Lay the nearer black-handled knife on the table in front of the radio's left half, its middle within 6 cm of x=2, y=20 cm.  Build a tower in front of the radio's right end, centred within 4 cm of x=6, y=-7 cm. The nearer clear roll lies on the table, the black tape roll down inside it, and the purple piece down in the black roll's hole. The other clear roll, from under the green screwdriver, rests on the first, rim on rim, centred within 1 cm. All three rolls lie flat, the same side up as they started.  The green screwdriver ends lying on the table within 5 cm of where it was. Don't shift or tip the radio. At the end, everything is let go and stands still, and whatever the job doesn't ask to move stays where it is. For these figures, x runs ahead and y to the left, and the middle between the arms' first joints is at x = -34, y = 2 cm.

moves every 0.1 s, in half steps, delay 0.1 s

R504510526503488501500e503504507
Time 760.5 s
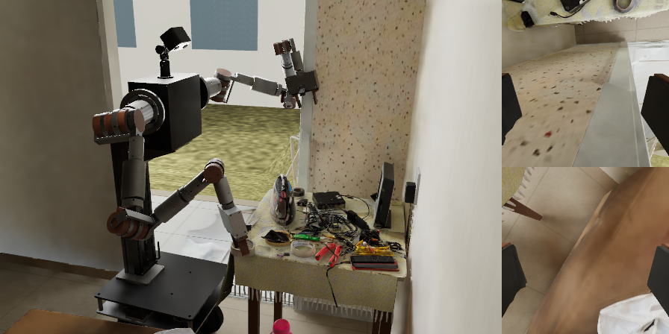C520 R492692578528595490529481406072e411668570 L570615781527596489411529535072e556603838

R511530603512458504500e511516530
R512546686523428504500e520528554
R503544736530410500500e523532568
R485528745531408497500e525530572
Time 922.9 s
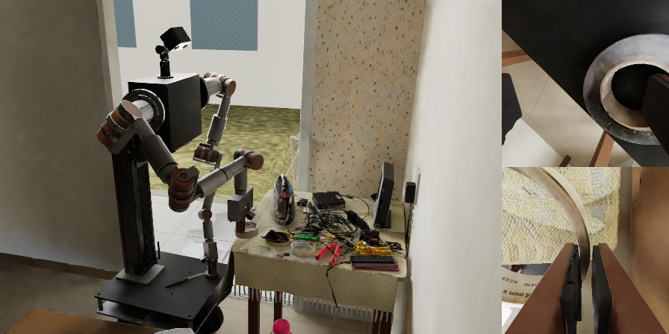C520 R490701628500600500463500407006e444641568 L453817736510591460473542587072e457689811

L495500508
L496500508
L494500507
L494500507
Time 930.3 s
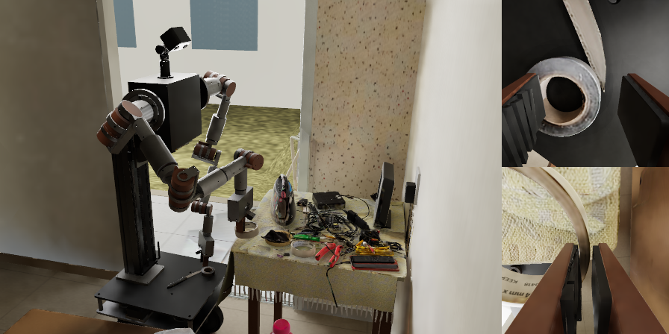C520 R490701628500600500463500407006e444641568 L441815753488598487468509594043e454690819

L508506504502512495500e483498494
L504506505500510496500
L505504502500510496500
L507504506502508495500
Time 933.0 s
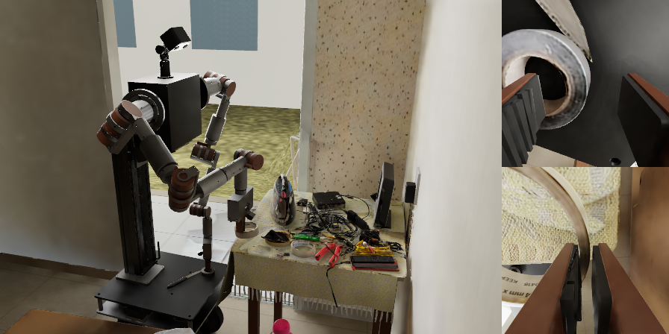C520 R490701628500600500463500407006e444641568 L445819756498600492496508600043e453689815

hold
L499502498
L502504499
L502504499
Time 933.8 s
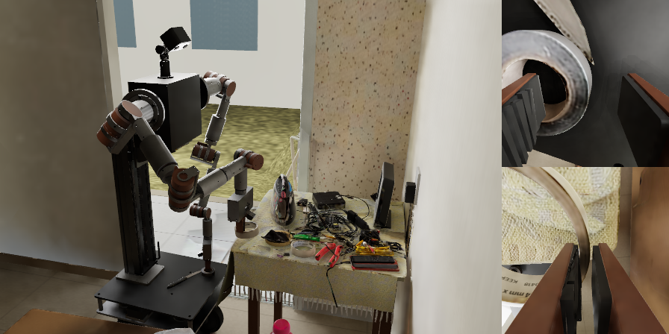C520 R490701628500600500463500407006e444641568 L445820756498600492497508600043e453689813

L500504500
L500504500
L500504500
L500504500
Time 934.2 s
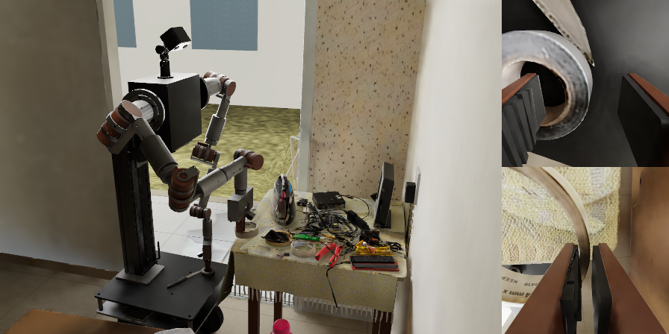C520 R490701628500600500463500407006e444641568 L445821756498600492497508600043e454689812

L500504500
L500504500
L500504500
L500500500
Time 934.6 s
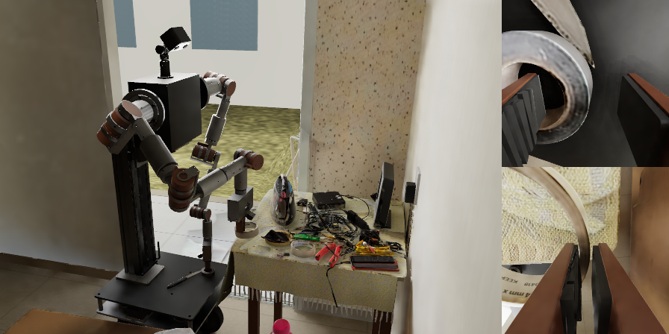C520 R490701628500600500463500407006e444641568 L445822756498600492497508600043e454689811

L500500500
hold
hold
hold
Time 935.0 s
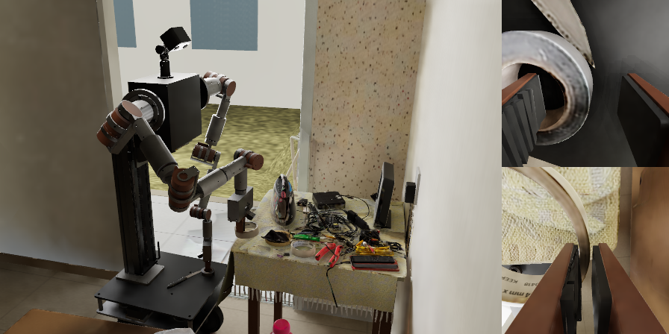C520 R490701628500600500463500407006e444641568 L445822756498600491497509600043e454689810

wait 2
L500502500
hold
L500502500
hold
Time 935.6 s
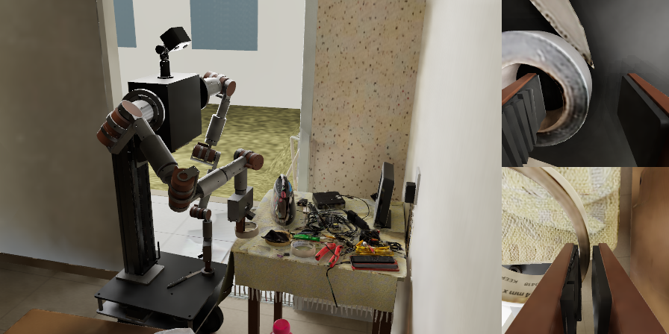C520 R490701628500600500463500407006e444641568 L445822756498600492497508600043e454689810

L500502500
hold
L500504500
hold
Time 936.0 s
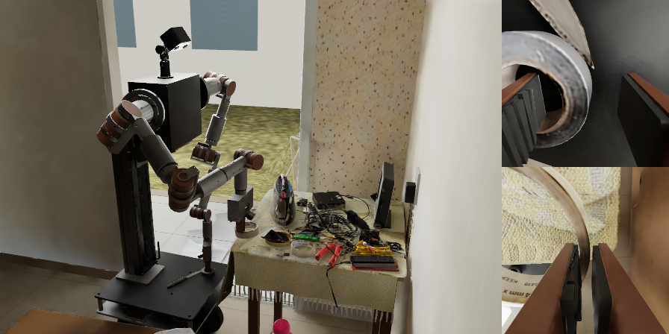C520 R490701628500600500463500407006e444641568 L445823756498600492497508600043e454689810

hold
L500502500
hold
L500502500
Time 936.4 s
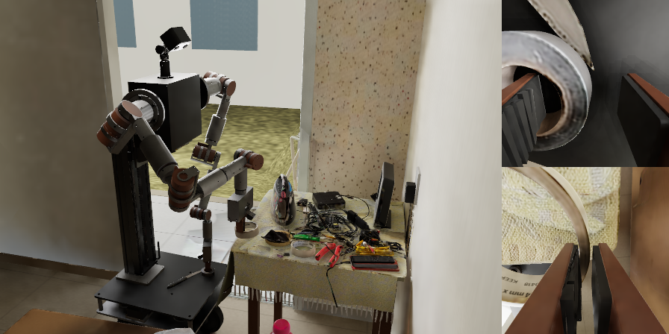C520 R490701628500600500463500407006e444641568 L445823756499600492497508600043e454688809

L500504500
hold
hold
L500502500
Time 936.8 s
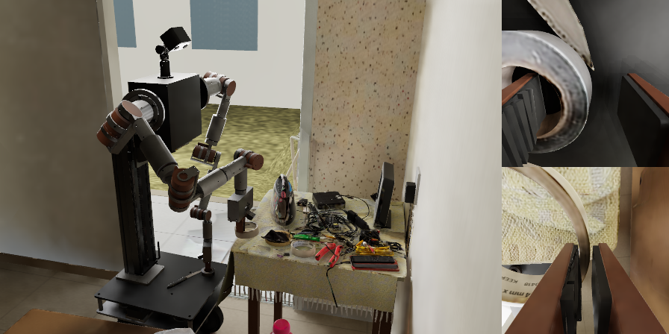C520 R490701628500600500463500407006e444641568 L445824756499600492497508600043e455688808

hold
hold
hold
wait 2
L500500500499502498460
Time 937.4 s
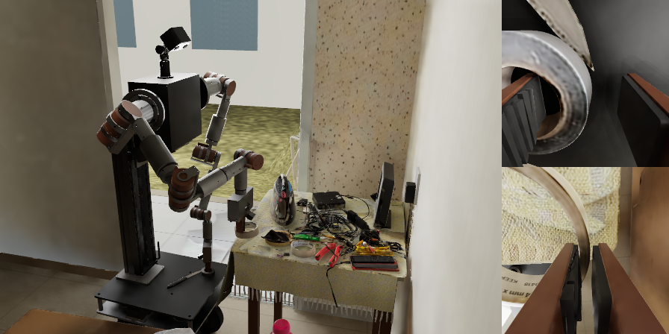C520 R490701628500600500463500407006e444641568 L445824756499600492497508600043e455688808

L500500500499502498460
L500500500500500500477
L500500500500500500477
L500498500500500500477
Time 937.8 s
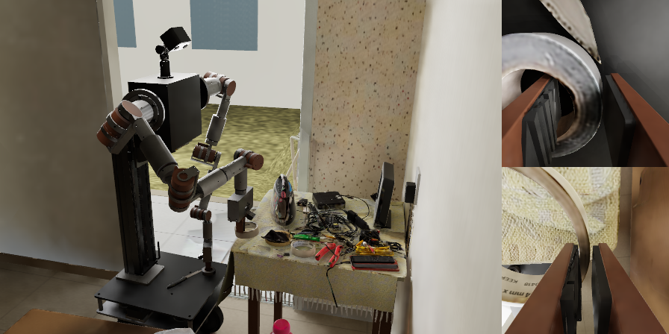C520 R490701628500600500463500407006e444641568 L446824756499600491497509600024e455688808

hold
L502478499
L504456499
L504452500
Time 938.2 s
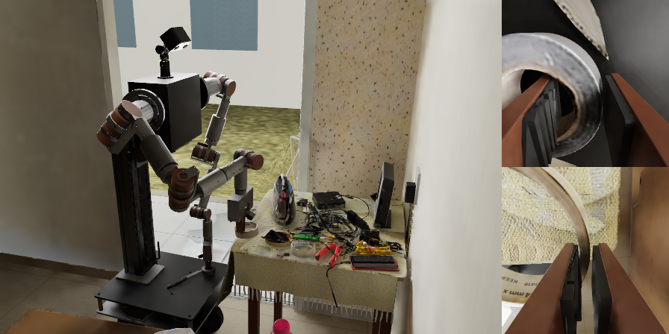C520 R490701628500600500463500407006e444641568 L446820754499600491496509600024e454689812

L504452500
L500472500e482500526
L498494501e485498506
hold
